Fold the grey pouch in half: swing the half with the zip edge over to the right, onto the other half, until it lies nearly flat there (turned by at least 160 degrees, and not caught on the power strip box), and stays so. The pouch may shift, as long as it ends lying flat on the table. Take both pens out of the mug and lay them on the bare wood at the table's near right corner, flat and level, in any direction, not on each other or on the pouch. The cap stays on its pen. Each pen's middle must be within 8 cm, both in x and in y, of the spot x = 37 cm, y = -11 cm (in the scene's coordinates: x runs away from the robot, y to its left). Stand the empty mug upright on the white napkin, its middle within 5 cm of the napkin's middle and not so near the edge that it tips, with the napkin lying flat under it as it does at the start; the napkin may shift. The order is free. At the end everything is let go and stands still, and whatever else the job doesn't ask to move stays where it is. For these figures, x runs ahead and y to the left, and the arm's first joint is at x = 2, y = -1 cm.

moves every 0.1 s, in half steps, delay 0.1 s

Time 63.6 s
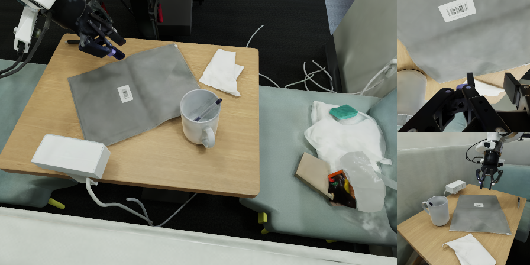C563 R458608357552585506493497600042e414466432

R633468378503500520500
R628478384504498518500
R616496396506498515500
R604508405507498511500
R597520410508498509500
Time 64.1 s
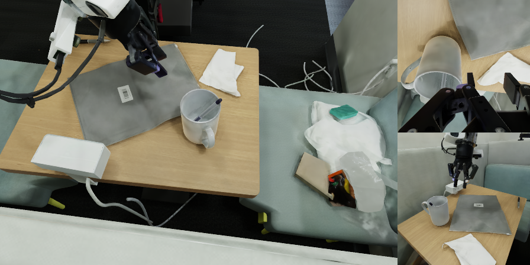C563 R484599336540591505492498600042e429469423

R594526411508498509500
R583528423509498508500
R571528435508498507500
R544524458506498506500
R521520475507498504500
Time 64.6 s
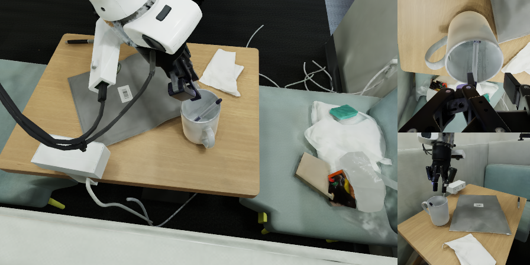C563 R499600323536593506492497600042e438478414

R506514490507498504500
R499510497507498504500
R502508501505498503500
R504508505505498503500
R507508504
